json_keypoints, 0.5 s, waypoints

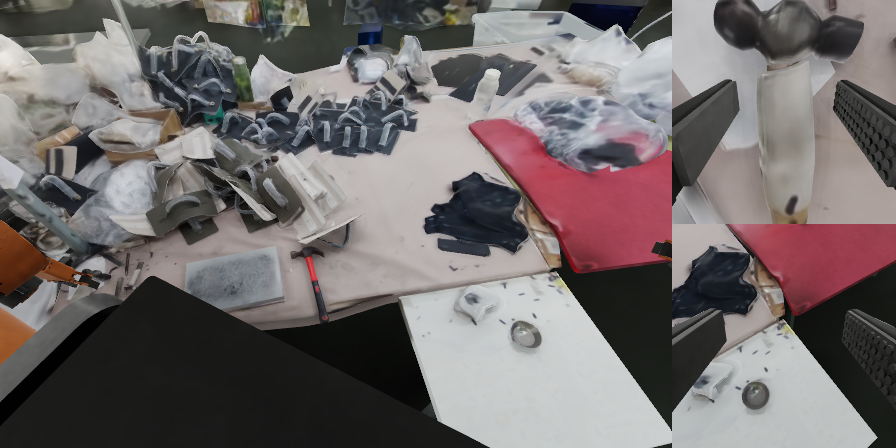R 620 -391 442, 74 1 -67, 2 -100 1, 72. L 157 968 24, 20 7 -98, 35 -94 0, 62. Base. Head 27 50. Camera 51 26 924, 58 29 -77, 44 -90 -1
{"right": {"points": [531.4, -392.3, 522.7, 618.9, -345.3, 441.1, 621.1, -437.2, 442.4]}, "left": {"points": [132.1, 959.5, 141.1, 170.9, 929.4, 24.1, 142.4, 1006.5, 23.7]}, "base": [0.0, 0.0, 0.000], "head": [0.469, 0.878]}

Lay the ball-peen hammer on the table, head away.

{"right": {"points": [531.3, -392.4, 523.6, 618.7, -345.2, 442.1, 620.9, -437.2, 443.2]}, "left": {"points": [131.3, 959.4, 140.8, 163.0, 947.9, 23.7, 148.5, 987.8, 23.5]}}
